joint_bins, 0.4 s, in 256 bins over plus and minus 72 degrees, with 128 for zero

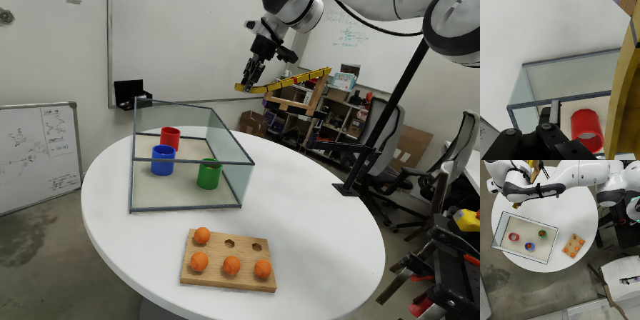R joints -19 71 -2 -30 13 107 -69, 796 -232 259, 14 15 -98, -73 68 1, 65. Camera 342 450 397, 45 -78 -44, -77 -58 25

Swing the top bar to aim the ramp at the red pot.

130 112 127 98 130 141 125 186
